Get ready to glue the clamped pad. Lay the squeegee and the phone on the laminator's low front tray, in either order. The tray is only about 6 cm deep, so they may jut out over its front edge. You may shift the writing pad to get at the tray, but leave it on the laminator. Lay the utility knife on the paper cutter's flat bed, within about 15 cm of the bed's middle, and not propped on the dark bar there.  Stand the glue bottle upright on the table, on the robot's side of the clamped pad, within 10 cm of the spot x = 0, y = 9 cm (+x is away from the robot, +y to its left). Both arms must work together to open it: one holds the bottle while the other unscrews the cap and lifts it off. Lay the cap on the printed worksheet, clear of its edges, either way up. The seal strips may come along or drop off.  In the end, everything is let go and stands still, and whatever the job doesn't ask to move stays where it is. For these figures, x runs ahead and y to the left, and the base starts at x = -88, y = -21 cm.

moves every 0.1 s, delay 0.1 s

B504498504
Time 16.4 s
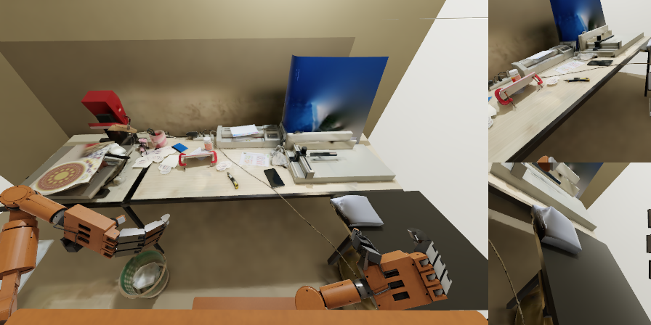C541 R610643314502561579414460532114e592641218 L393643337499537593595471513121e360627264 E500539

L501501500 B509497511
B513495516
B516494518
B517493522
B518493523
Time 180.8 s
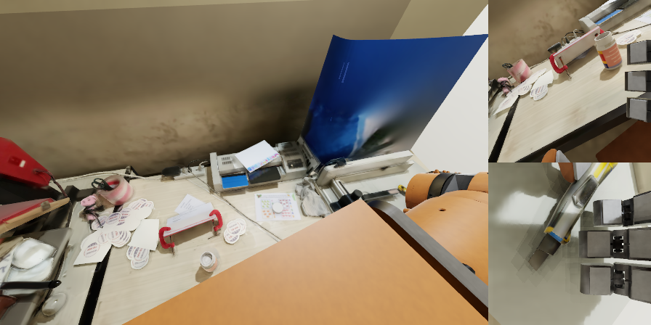C548 R704675347492600501406493466022e651598239 L448666211421521558559496581093e361619178 E475548

R500503500
R499502500
R499502500
R499503500
R499503500
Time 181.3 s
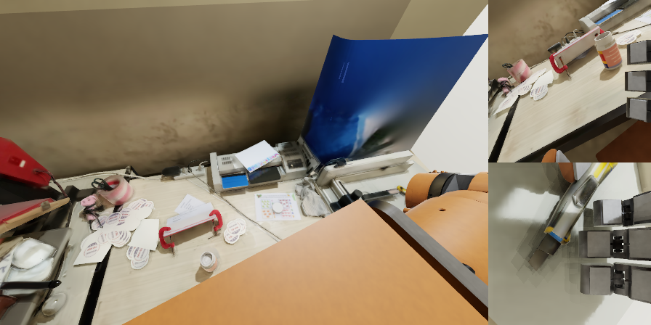C548 R704676347492600501406493466022e651599240 L448666211421521558559496581093e361619178 E475548

R499502501
R500503501
R500502500
hold
hold
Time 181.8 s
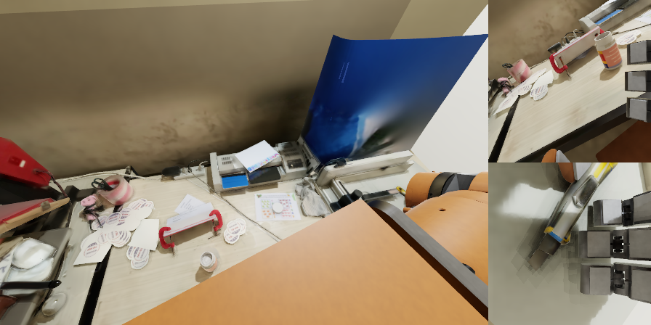C548 R704677347492600501406493466022e650600241 L448666211421521558559496581093e361619178 E475548

hold
hold
R500500500500500499538
R500499500500500499538
R500498500500500500513
R500499500
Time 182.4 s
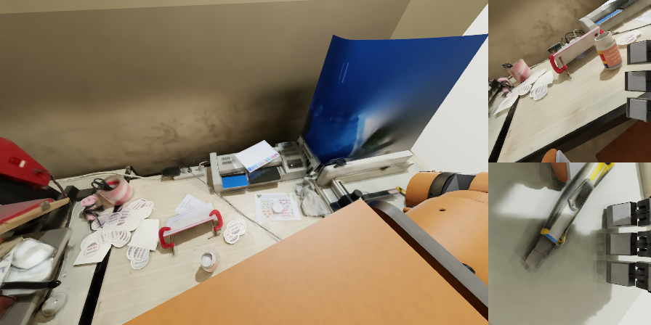C548 R704677348493600501406494466058e651599240 L448666211421521558559496581093e361619178 E475548

R500494500
R500489500
R500471499
R500454499
R500448499
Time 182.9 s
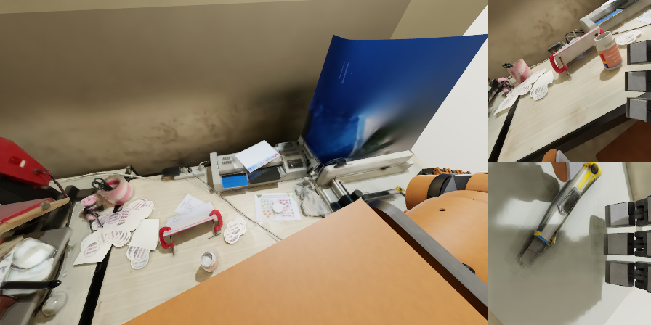C548 R703665348493600501407493465059e652593236 L448666211421521558559496581093e361619178 E475548

R500449498
R501471498
R501492499
hold
hold
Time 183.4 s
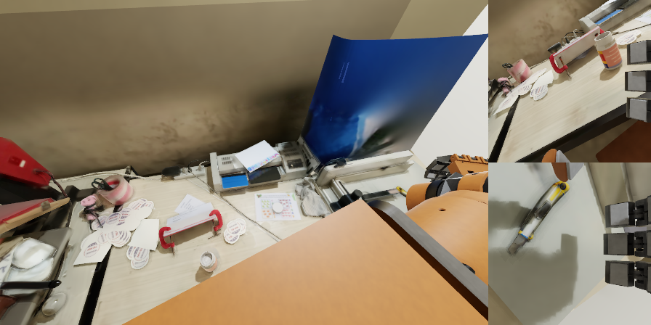C548 R704651349493600501406494465059e653583230 L448666211421521558559496581093e361619178 E475548

hold
hold
hold
hold
hold
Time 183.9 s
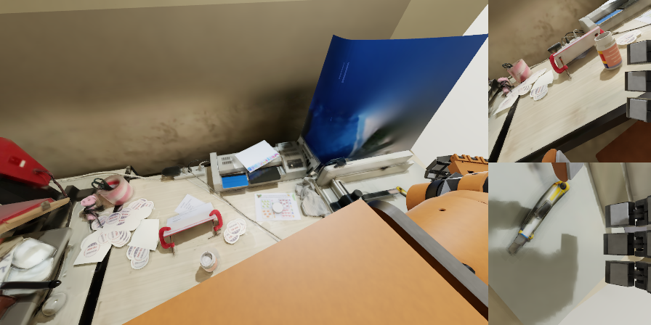C548 R704651349493600501406494465059e653583230 L448666211421521558559496581093e361619178 E475548

hold
hold
hold
hold
hold
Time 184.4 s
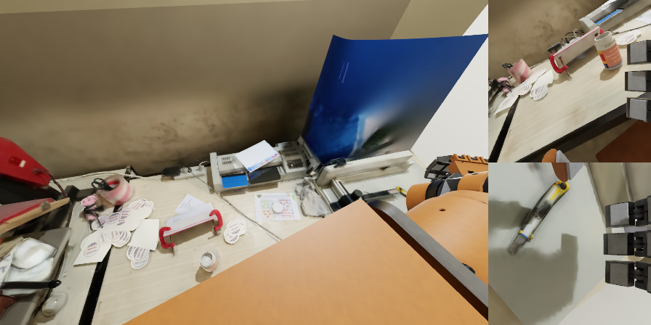C548 R704651349493600501406494465059e653583230 L448666211421521558559496581093e361619178 E475548

hold
hold
hold
hold
hold
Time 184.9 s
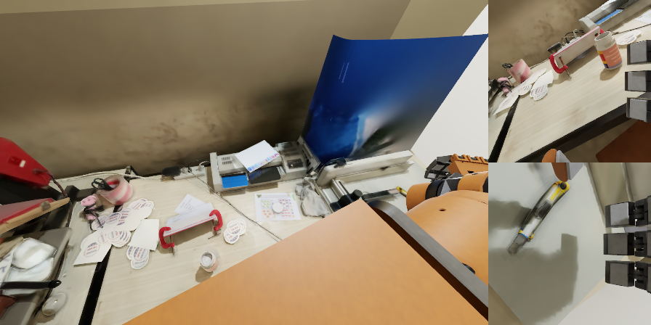C548 R704651349493600501406494465059e653583230 L448666211421521558559496581093e361619178 E475548

done
